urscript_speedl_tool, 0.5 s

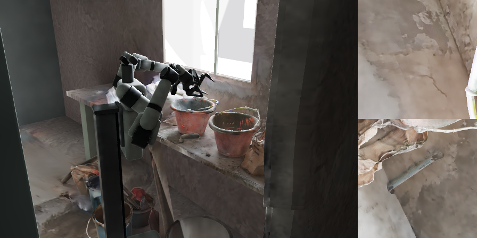R 101 385 1473, 69 63 35, -6 -43 90, 89. L 203 512 2003, 84 50 -23, -52 85 -8, 89. Camera 827, 0 34 94, 100 0 0

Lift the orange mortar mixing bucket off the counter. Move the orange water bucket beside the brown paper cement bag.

speedl(in_tool([0.000, 0.000, 0.000, 0.00, 0.00, 0.00]), a=5) # right
rq_move(2) # right
speedl(in_tool([-0.032, 0.069, -0.013, -0.12, -0.14, 0.09]), a=5) # left
rq_move(2) # left
